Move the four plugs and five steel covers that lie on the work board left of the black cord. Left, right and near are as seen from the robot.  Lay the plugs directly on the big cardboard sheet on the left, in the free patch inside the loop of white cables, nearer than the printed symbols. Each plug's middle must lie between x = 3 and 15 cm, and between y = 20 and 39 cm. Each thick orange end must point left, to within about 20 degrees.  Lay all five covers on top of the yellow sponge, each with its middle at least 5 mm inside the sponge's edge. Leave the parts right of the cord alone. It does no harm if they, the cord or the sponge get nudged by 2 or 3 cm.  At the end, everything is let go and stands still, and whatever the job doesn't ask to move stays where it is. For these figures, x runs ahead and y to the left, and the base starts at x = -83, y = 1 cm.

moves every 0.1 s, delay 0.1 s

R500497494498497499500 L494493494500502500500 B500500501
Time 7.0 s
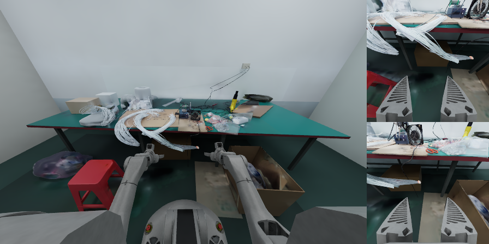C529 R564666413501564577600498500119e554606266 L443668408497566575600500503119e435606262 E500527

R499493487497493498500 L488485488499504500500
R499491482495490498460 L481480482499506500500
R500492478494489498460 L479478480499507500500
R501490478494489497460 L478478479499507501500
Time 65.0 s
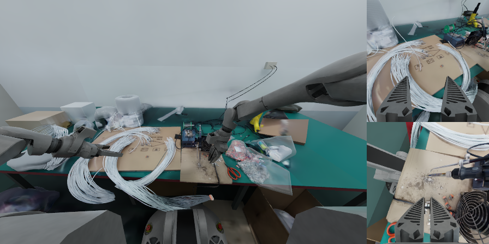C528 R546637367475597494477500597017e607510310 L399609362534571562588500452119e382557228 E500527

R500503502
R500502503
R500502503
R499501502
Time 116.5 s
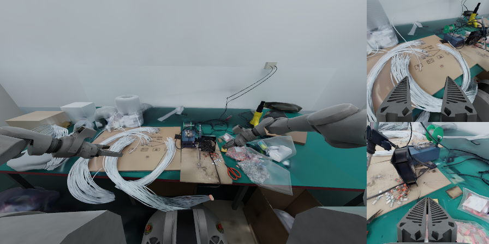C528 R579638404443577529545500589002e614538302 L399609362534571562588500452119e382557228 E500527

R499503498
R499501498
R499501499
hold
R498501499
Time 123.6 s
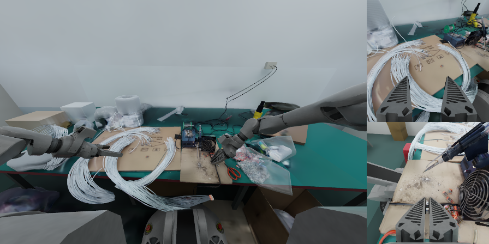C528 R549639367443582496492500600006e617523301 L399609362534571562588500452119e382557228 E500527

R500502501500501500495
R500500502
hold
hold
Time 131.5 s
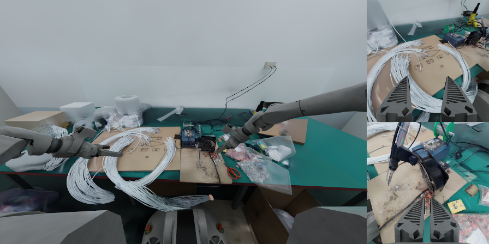C528 R557628384462587530564501577018e622512293 L399609362534571562588500452119e382557228 E500527

R468508494497507497500
R471512498497506497500
R475514498497505497500
R480512498498504497500
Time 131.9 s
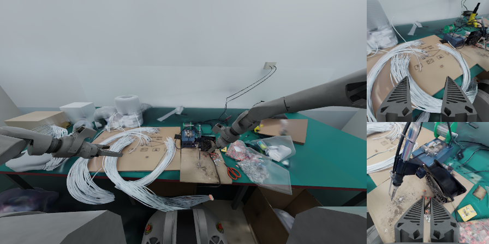C528 R546630385468589532571501570018e617511300 L399609362534571562588500452119e382557228 E500527

R490508497
R494510497
R494511499498501499500
R494511501
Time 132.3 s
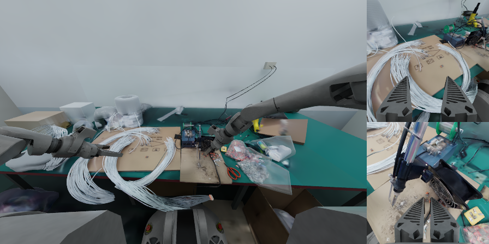C528 R542633385470590531573500569018e614512304 L399609362534571562588500452119e382557228 E500527

R495509502
R496508501500501500500
R497506501
R498505500
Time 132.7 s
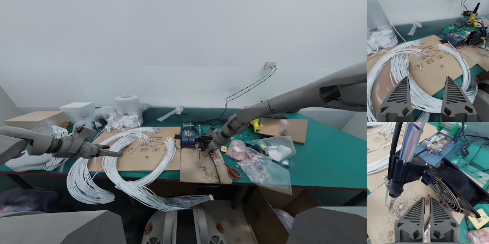C528 R540636385471590532573500568018e612513306 L399609362534571562588500452119e382557228 E500527

R498504500
R499504500
R500504499
R500504500
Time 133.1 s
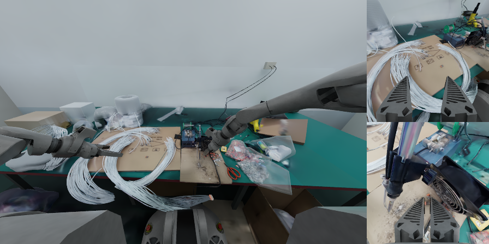C528 R540637385471590532573500568018e611514306 L399609362534571562588500452119e382557228 E500527

R500503500
R500503500
hold
hold
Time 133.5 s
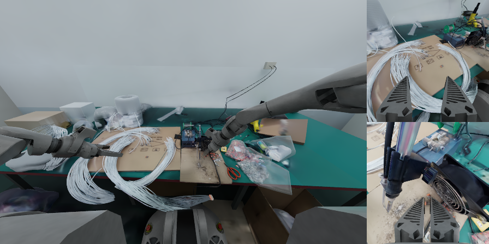C528 R540638385471590531573500568018e611514307 L399609362534571562588500452119e382557228 E500527

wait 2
R500502501499502499500
R500503501499503499500
R501504498
R501504497
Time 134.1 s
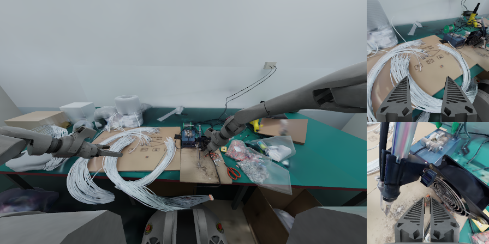C528 R539638386472590532575500566018e610514307 L399609362534571562588500452119e382557228 E500527

R501503498
R500503498
R500502499
R500502499
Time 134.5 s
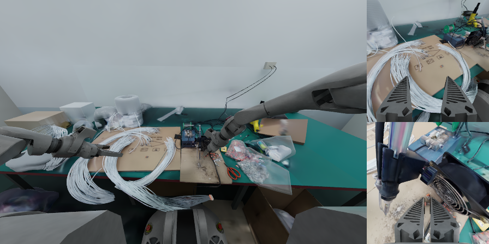C528 R540639386472591532575500566018e610515308 L399609362534571562588500452119e382557228 E500527

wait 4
R500499499
R500498499
R500497500
R500496500
R500496500
R500497499
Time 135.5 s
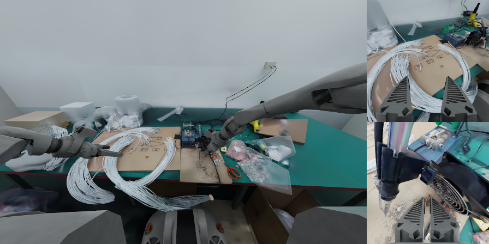C528 R540639386472591532575500566018e610515308 L399609362534571562588500452119e382557228 E500527

R500498499
hold
hold
hold
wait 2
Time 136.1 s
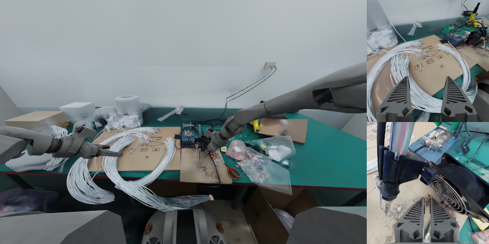C528 R540638386472591532575500566018e610514307 L399609362534571562588500452119e382557228 E500527

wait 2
R500500499500497500500
R500501498501493500500
R502502500501495500500
R502503501
R501503502
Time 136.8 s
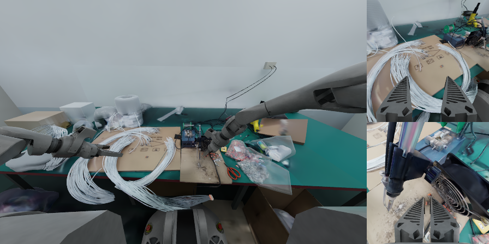C528 R539638385470591530571500570018e611514307 L399609362534571562588500452119e382557228 E500527

R502503501
R502504501
R502504500
R502504500
R502503500
R502503500
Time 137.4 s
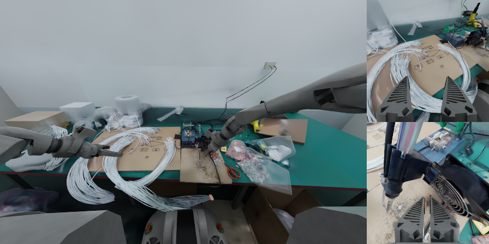C528 R539639385470590531571500570018e611514307 L399609362534571562588500452119e382557228 E500527

R501502500
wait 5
R500499500
R500498500
R500497500
R500496500
R500496500
